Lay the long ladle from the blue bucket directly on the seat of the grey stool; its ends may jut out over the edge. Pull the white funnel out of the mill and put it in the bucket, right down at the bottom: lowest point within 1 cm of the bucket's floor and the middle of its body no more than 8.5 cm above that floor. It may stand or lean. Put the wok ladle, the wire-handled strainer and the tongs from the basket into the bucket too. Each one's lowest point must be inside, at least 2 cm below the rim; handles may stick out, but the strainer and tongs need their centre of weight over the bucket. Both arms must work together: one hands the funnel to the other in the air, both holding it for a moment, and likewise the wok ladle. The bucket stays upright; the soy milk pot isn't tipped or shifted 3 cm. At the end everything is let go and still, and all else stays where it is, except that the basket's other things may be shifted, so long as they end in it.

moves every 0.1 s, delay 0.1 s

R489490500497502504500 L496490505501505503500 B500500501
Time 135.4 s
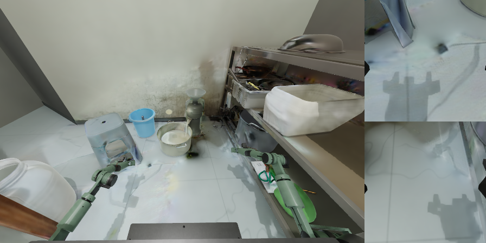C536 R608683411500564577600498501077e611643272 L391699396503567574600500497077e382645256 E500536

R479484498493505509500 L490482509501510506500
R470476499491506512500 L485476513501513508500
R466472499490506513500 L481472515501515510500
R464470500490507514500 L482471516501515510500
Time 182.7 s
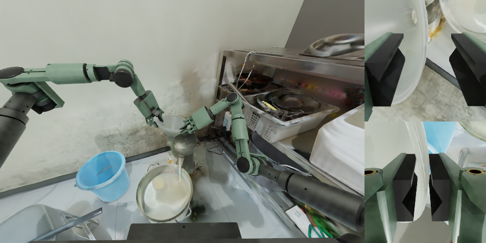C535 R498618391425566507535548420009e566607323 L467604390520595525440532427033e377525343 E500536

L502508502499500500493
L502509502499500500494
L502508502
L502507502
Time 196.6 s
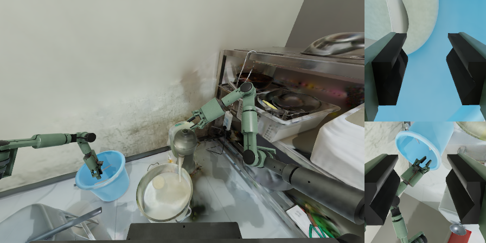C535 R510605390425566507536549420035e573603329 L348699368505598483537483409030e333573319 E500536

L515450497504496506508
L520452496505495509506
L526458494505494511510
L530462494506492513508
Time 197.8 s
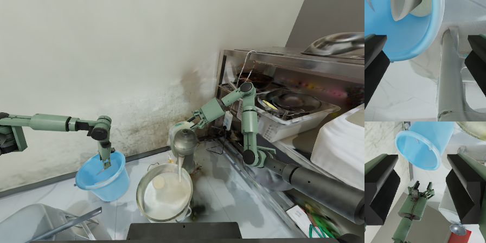C535 R510605390425566507535549420035e574603329 L380655360462592500563526426056e343556331 E500536

hold
hold
hold
R499502501502500499500e500502499
R497507505507500496500e500505497
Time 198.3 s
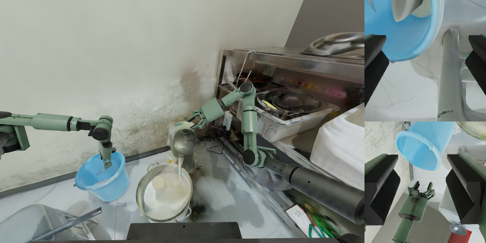C535 R510605390425566507536549421035e573604329 L380655360462592500563526427056e344556332 E500536

R495513510513499493500e499509494
R493518512518498490500e499513491
R489519513524497486500e499517488
R484516513529494484500e500520485
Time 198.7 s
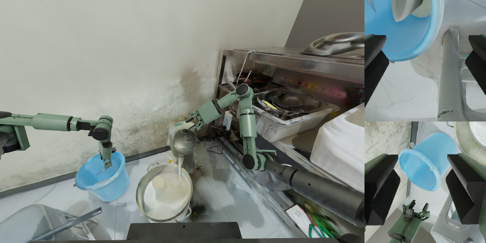C535 R507611395435572525546563438035e574609325 L380655360462592500563526427056e344556332 E500536

R479511509533491483500e500522483
R472505501536488483500e501524480
R464498491538485483500e502525478
R456492479539483483500e503524478
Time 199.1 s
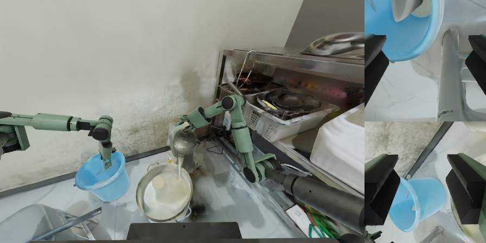C535 R495613396446565553571569487035e574618317 L380655360462592500563526427056e344556332 E500536

R448486464539480485500e503522478
R445482450538478487500e504521477
R443480437536477489500e504519478
R446480427533478492500e504517480
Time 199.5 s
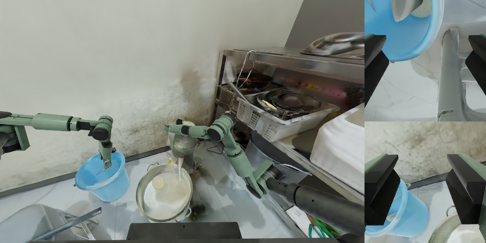C535 R472605376437541566577543547035e576627308 L380655360462592500563526427056e344556332 E500536

R453480422529480495500e504515482
R461483424525482496500e503512484
R471486434520485498500e503510487
R480490449515489499500e503508490
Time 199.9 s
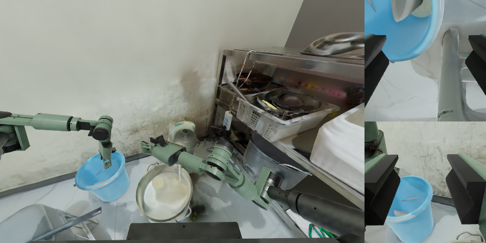C535 R455597344422520559562514577035e577632302 L380655360462592500563526427056e344556332 E500536

R490495470508494499500e502505494
R497498489503497500500e501502498
R499500498
hold
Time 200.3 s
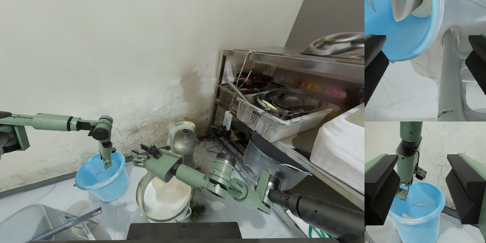C535 R452596335418516555557507582035e578634299 L380655360462592500563526427056e345556332 E500536

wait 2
B501496497
B501491494
B501486491
B501482491
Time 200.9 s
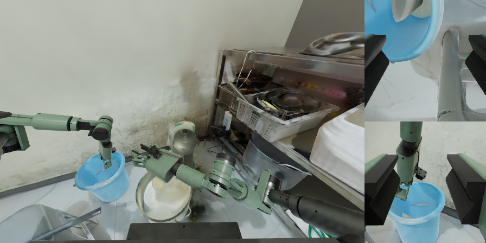C535 R453596336418516555557507582035e580634299 L381655361462592500563526426056e346556333 E500536

B500480489
B500480488
B499480488
B499480488
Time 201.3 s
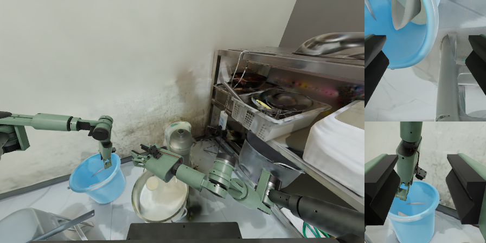C535 R451594336418516555556507582035e577632300 L379654361462592500563526427056e344554332 E500536

B499480488
B499480488
B499480488
B499480488
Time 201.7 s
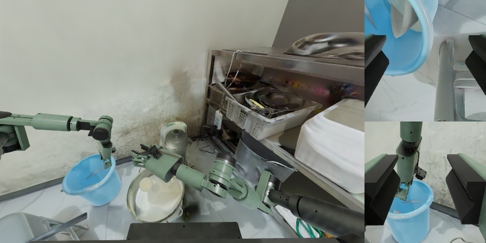C535 R453594337418516556557507582035e579632300 L381653362462592500562526426056e346554334 E500536

B499480488
B500480488
B500480488
B500480488
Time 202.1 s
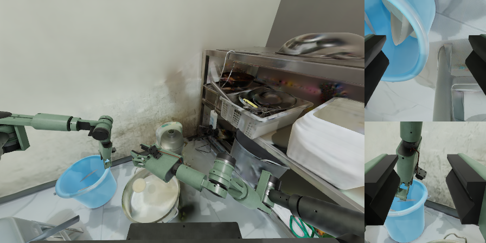C535 R452596335419516556557507582035e577634298 L380655361462592500562526426056e344556333 E500536

B499480488
B499480488
B499480488
B499480488
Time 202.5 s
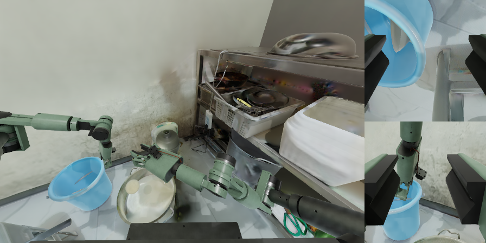C534 R451595336419516557558507581035e576633297 L379654362462592501561526425056e343555334 E500536

B499480488
B499480488
B499480489
B500480488
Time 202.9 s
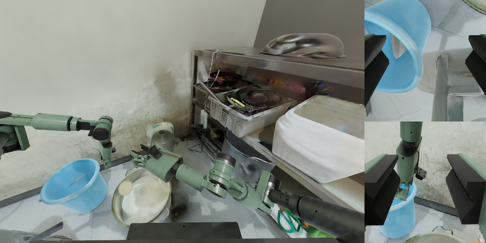C535 R454596334419516556558507581035e580634296 L382655360462592500562526426056e346556332 E500536

B500480488
B500480488
B499480488
B499480488
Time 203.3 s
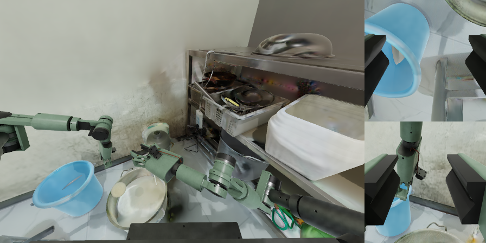C536 R454597336418516555556507582035e580636301 L381657361462592500563526427056e346558332 E500536

B499480488
B499480488
B500480488
B500480488
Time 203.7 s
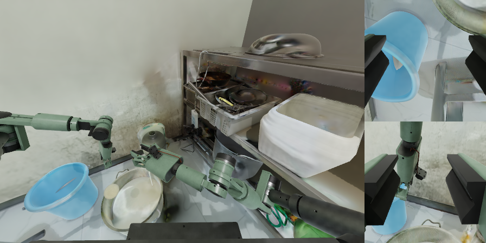C535 R453595333418516556557507582035e579633297 L381654359462592500562526426056e345555331 E500536

B500480488
B499480488
B499480488
B499480488
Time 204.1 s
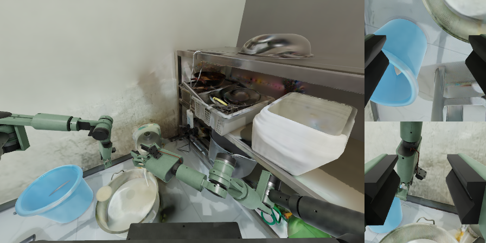C536 R451595330418516556557507582035e577633293 L379655355462592500562526426056e344555327 E500536

B499480488
B500485491
B500490495
B500495497
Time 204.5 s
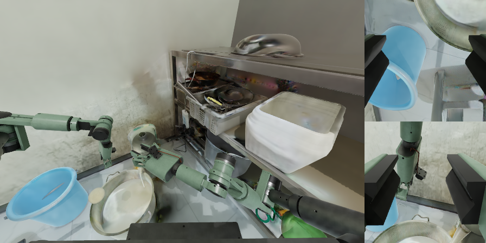C535 R450595336419516556558507581035e576633298 L379654362462592500562526426056e342555333 E500536

hold
hold
hold
L516495515505501497500e505499504
L562479553518502490500e523495515
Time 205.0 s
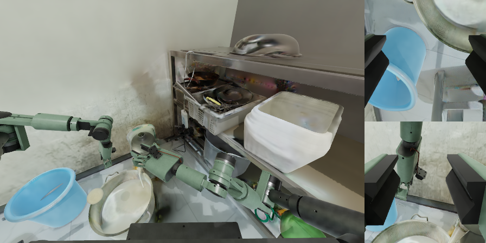C535 R449595336418516556557507582035e575633298 L380654363463593502562527426056e345554335 E500536

L623448591531504480500e548489527
L586461559520504486500e534492518
L614435559524505481500e545486519
L589448544519502484500e536489515
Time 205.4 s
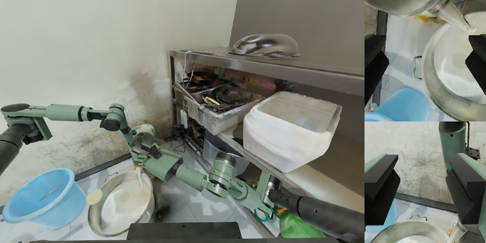C535 R449595335418516555557507582035e575633298 L424633394488591539569536437056e359550342 E500536

L629410540524507476500e550481515
L598431528518504481500e539487511
L633394512521509473500e555479510
L596422506515506480500e540484506
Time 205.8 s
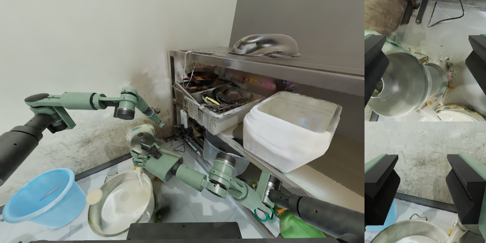C535 R449595336418516555557507582035e575633298 L472598406520574564576530442056e378544347 E500536

L619393483517511475500e553478503
L583423486511507481500e537485501
L591409465511511479500e543481498
L601393451511512474500e551478495
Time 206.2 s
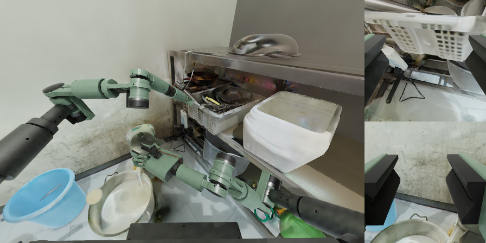C535 R449595336418516556557507582035e575633298 L513561399549550571575516436056e396536348 E500536

L573418454509511481500e538482494
L525472481503504494500e515494497
L504496497
hold
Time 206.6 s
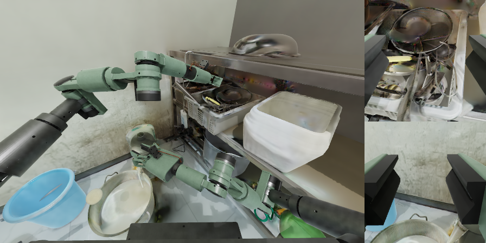C535 R449595336418516556557507582036e575633298 L533539386564534569570509430056e407532347 E500536

hold
hold
L509522503497498500500e512512500
L528570507492493500500e537535499
L540604502489491501500e553552494
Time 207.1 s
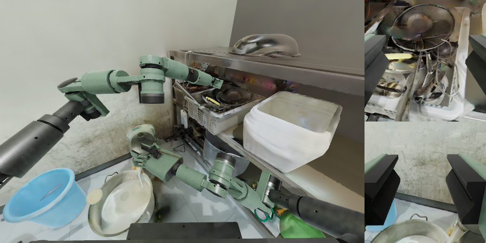C535 R449595336418516556557507582036e575633298 L537551388560538570574505433056e413537346 E500536

L534588493491494501500e543545491
L514538494497497501500e519520495
L503507499
hold
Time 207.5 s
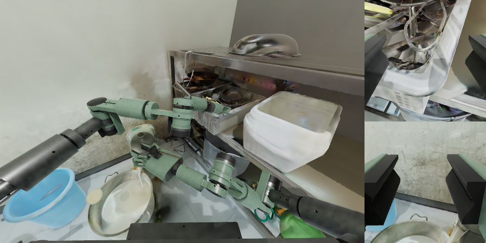C535 R449595336419516556557507582036e575633298 L546574386556544570578501437056e425549344 E500536

hold
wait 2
L503502505499499499500
L506503509498499498500
L507505510498499499500
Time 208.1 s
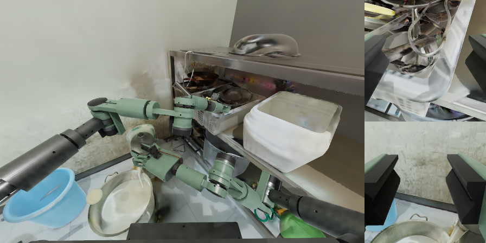C535 R449595336418516556557507582036e575633298 L547574389555544571579500438056e426550344 E500536

L505504507
L505503505499499499500
L505504507
L506505507
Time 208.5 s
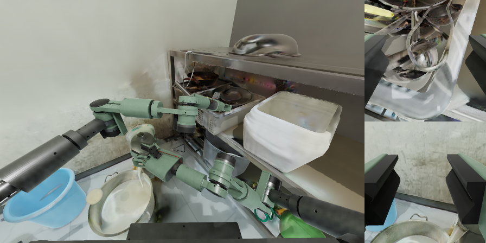C535 R449595336418516556557507582036e575633298 L550576392555544571580498440056e428550343 E500536

L505505507e504495499
L505505507e503494499
L506504506
L505504506
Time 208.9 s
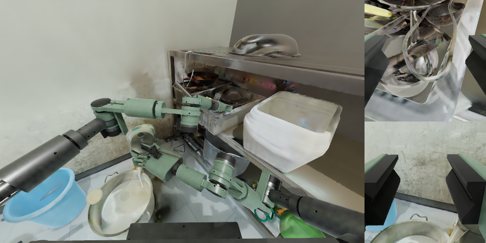C535 R449595336418516556557507582036e575633298 L552578395555544571580498440056e429550343 E500536

L505505506
L503503504500500500460
L501501501500500500460
L500501500500500500460
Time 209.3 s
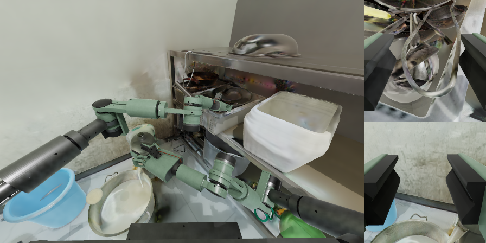C535 R449595336418516556557507582036e575633298 L553578397555544571580497440039e430550342 E500536

L500501500500500500461
L500500500500500500461
L500501500500500500461
L495495496
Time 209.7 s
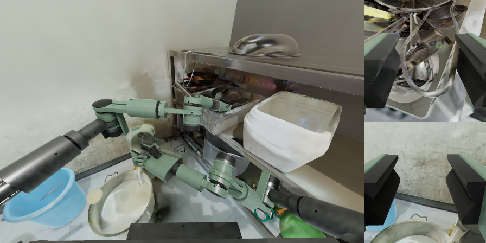C535 R449595336418516556557507582036e575633298 L553578397555544571580497440039e429549343 E500536

L489489492
L487487491
L487486491e490486503
L486484490e489484503
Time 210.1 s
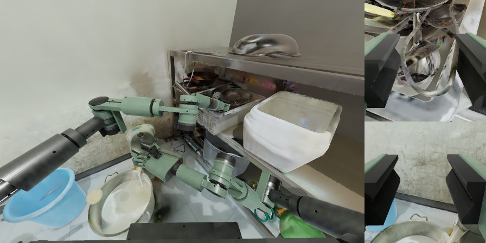C535 R449595336418516556557507582036e575633298 L548575393555545571580498440039e426547344 E500536

L484482489
L480478486
L477475484
L474473483
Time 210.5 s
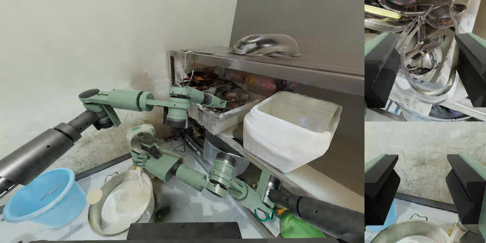C535 R449595336418516556557507582036e575633298 L540566387555545570579498439039e420540345 E500536

L473472483499499500490
L471470489498496502490
L468468493497494503490
L466467498496492503490
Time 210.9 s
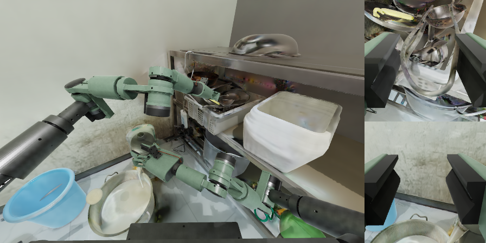C535 R449595336418516556557507582036e575633298 L527553381550549572583498444039e415530345 E500536

L464467503495490504490
L462466507493488505490
L463465510492488505490
L463466510493488505490
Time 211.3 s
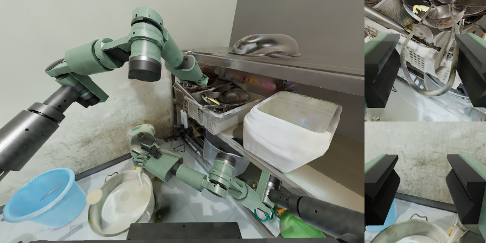C535 R449595336418516556557507582036e575633298 L511539384534559573591500459039e413515341 E500536

L463467510493487505490
L470472507494489505490
L477478505495492504490
L488489503498496502490
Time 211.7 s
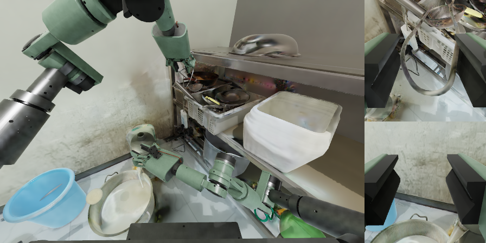C535 R449595336418516556557507582036e575633298 L497527388517568571596504474038e414505336 E500536

L497497500
hold
hold
hold
